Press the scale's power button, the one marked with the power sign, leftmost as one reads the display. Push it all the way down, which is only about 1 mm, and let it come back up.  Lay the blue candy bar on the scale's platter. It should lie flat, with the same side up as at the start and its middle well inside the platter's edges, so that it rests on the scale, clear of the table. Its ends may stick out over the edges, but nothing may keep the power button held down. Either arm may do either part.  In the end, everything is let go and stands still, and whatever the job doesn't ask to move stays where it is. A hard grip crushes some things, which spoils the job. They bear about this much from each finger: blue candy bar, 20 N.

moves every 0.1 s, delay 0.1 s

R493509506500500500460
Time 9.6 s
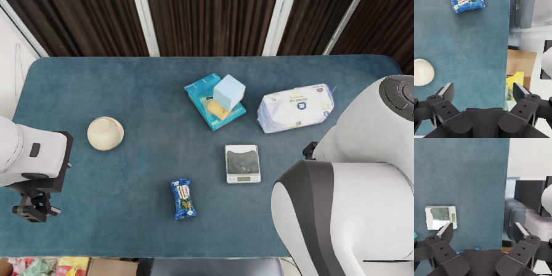C565 R547639286500600497502497400085e548551171 L425636289501600499500499400085e422552171

R486517511501500500460
R473534522501500500460
R466544528501500500460
R463550531501500500460
R464549531501500500460
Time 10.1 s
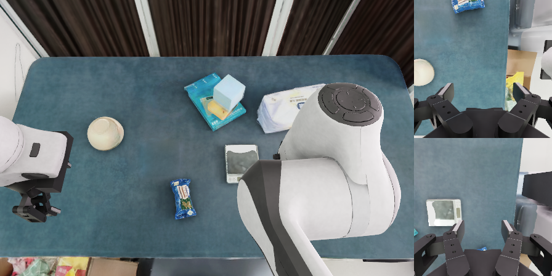C565 R535654295500600499502499400050e547547186 L425636289501600499500499400085e422552171

R466547530501500500460
R466549530501500500464
R468553528501500500474
R471554526500500500483
R477551522500500500492
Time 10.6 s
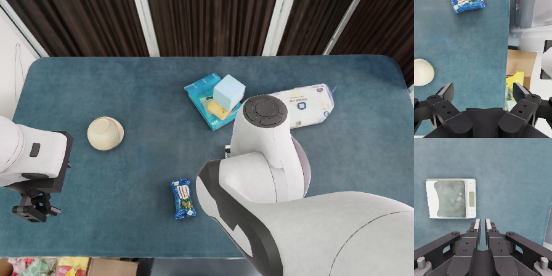C565 R516683311500600500503500400001e542547222 L425636289501600499500499400085e422552171

R481547519
R490536510
R495526505
R500511502
R500503502
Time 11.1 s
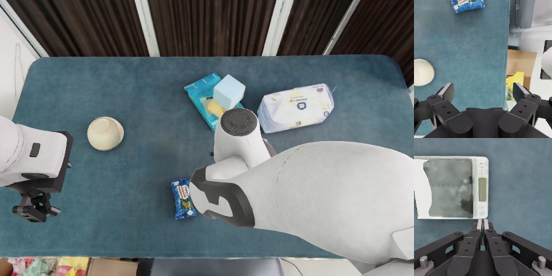C565 R511700315499600500503500400002e539553242 L425636289501600499500499400085e422552171

hold
hold
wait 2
R501506500
R501512500
R500514501
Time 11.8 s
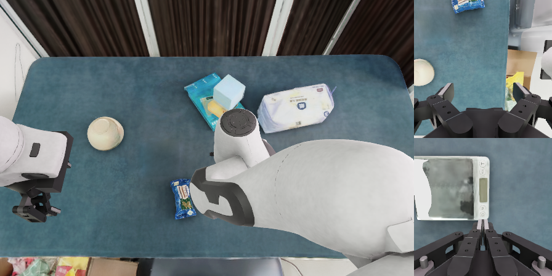C565 R512701315500600500503500400002e539554243 L425636289501600499500499400085e422552171

R499511502
R499505502
R500504501
R500505501
R500506501
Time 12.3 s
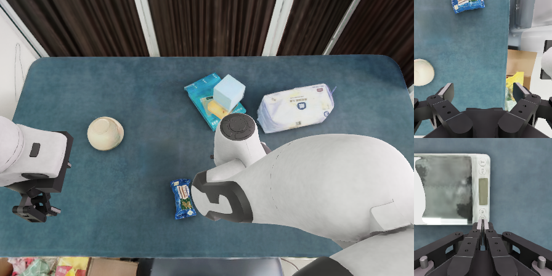C565 R512706315500600500503500400002e539556246 L425636289501600499500499400085e422552171

R499504501
R499503501
R499503501
R499503501
R499503501
R500502501
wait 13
R499492500
R498482500
R492470497500475500540
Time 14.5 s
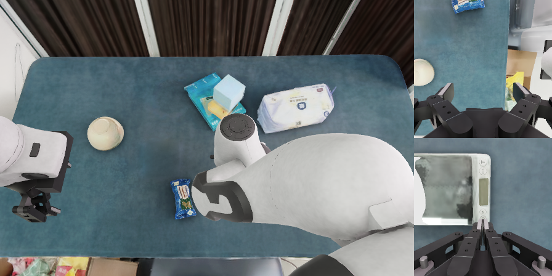C565 R511703316500600500503500400002e539555245 L425636289501600499500499400085e422552171

R489468493499453500540
R493481494499468500540
R491485494499476500540
R483483492500469500540
R473478488500466501540
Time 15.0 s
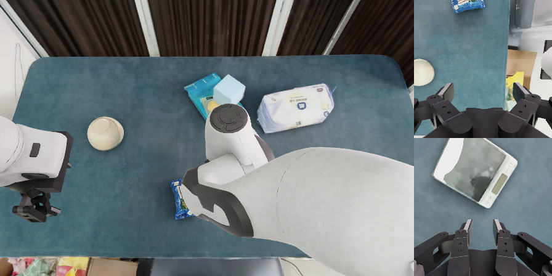C565 R506693314501600500559500419035e540551237 L425636289501600499500499400085e422552171

R473481486499466501536
R472492486499466500527
R470496487500466500518
R469500487500466500510
R471504487499466500500
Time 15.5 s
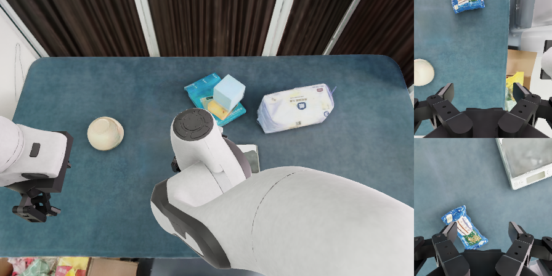C565 R488686306500600501598500479075e537549232 L425636289501600499500499400085e422552171

R474513490499468500500
R476518491500469500500
R485522495500483501500
R492521498500497501500
R499511502
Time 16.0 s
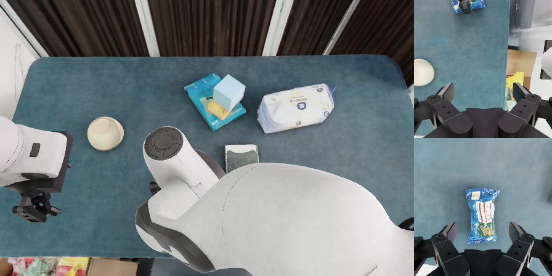C565 R478696302499600500598501519075e534552238 L425636289501600499500499400085e422552171

R499502501
R499497500
R500498500
hold
hold
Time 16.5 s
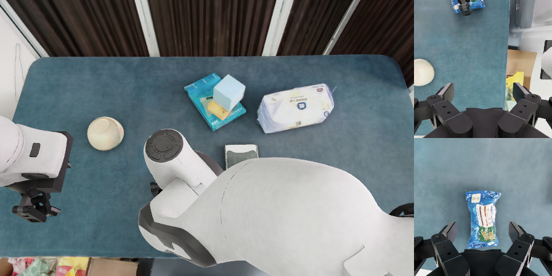C565 R478696302500600500598500519075e533554241 L425636289501600499500499400085e422552171

hold
R500509498
R500519497
R500526498
R500524501
R500515502
R498509502
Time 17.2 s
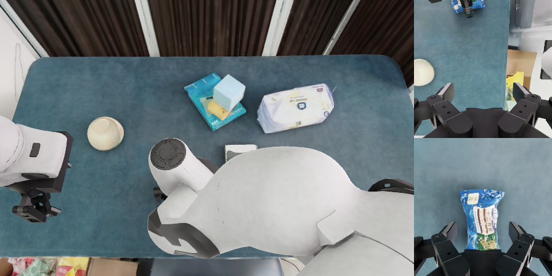C565 R478706301500600499598501519075e532557247 L425636289501600499500499400085e422552171

R498505501500500500481
R499502501500501500481
R500501501501500500485
R500501500501500500494
R500499500
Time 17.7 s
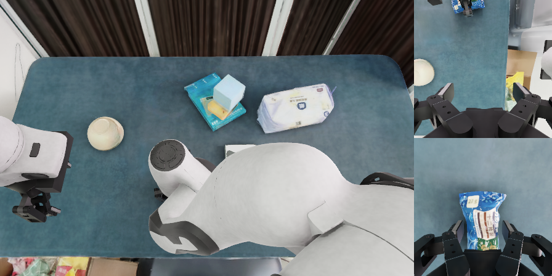C565 R478707301500600500598500518056e531558248 L425636289501600499500499400085e422552171

R500497500
R502486501
R504475501
R507472503
R508478503
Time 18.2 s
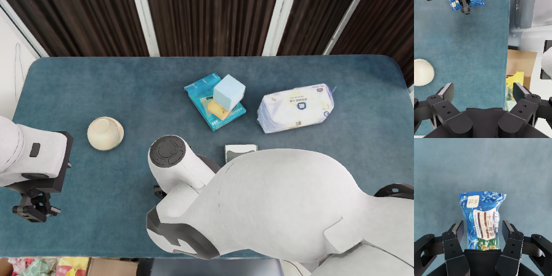C565 R479701302500600501598500518056e533556244 L425636289501600499500499400085e422552171

R505491502
R502498500
R499501498
hold
hold
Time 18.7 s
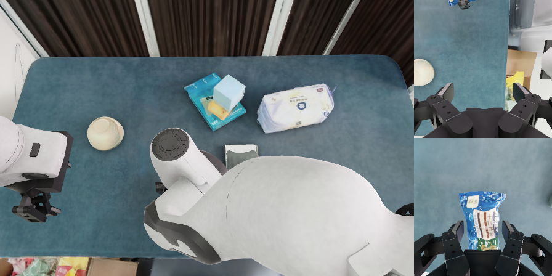C565 R481697303500600500598500518056e535553240 L425636289501600499500499400085e422552171

hold
R510498507
R520496514
R541494528
R552494534
R557495537
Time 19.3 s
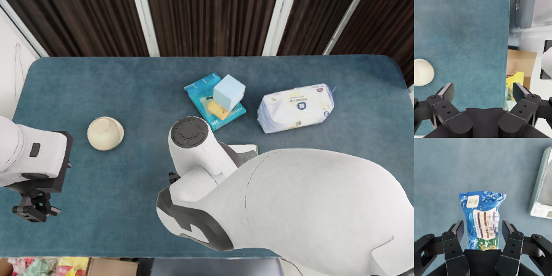C565 R492696311500600501598500518056e538553241 L425636289501600499500499400085e422552171

R554497536
R550501535
R551504535
R537513526
R522521516
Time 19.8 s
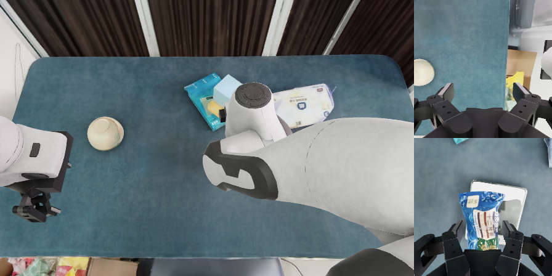C565 R523697331499600500598500518056e546556247 L425636289501600499500499400085e422552171

R504520505
R500513502
R500503501
hold
hold
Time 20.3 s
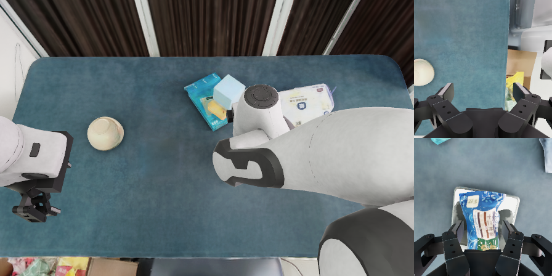C565 R523703332499600500598501518056e548559253 L425636289501600499500499400085e422552171

hold
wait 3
R500500500500500500519
R500499500500500500519
R500498500500500500516
R500497500500500500507
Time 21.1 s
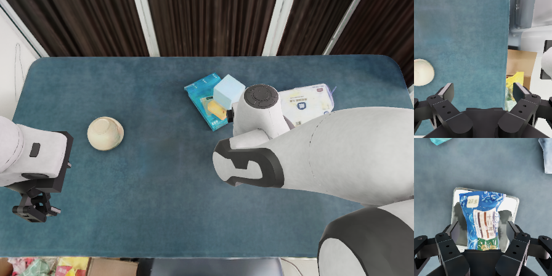C565 R524703332500600500598500518075e548559252 L425636289501600499500499400085e422552171

R500485499499500500510
R500473499499500500510
R500454498499500500507
R500445498
R500453496
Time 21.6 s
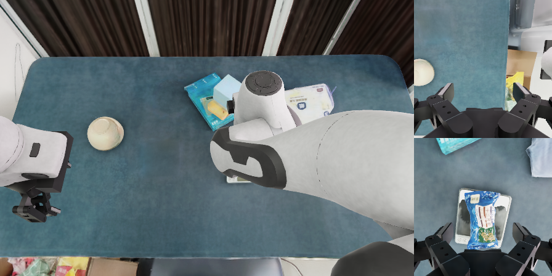C565 R524690333500600500598500518085e547555245 L425636289501600499500499400085e422552171

R500466497
R500488498
R501498499
R500501498
hold
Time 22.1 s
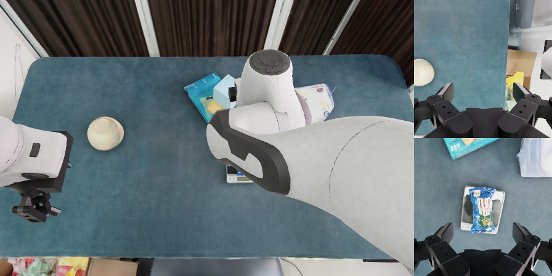C565 R524678332500600500598500518085e546550236 L425636289501600499500499400085e422552171

hold
hold
hold
hold
hold
hold
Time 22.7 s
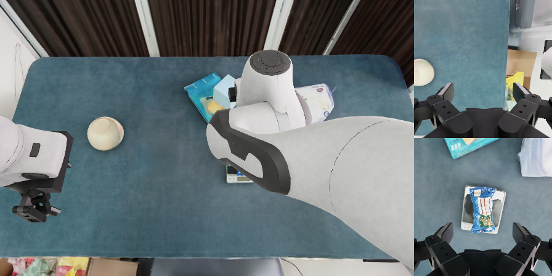C565 R524678332500600500598500518085e546550236 L425636289501600499500499400085e422552171

hold
hold
hold
hold
hold
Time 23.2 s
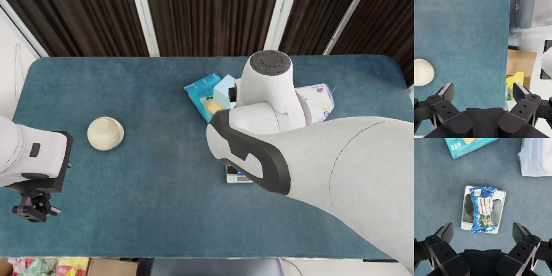C565 R524678332500600500598500518085e546550236 L425636289501600499500499400085e422552171

hold
hold
hold
hold
hold
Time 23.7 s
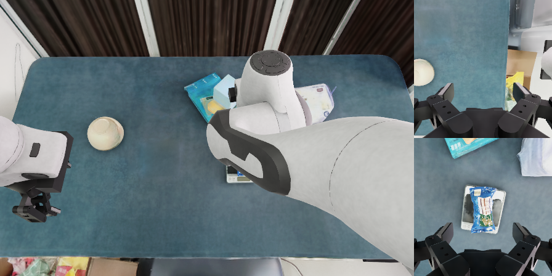C565 R524678332500600500598500518085e546550236 L425636289501600499500499400085e422552171

done
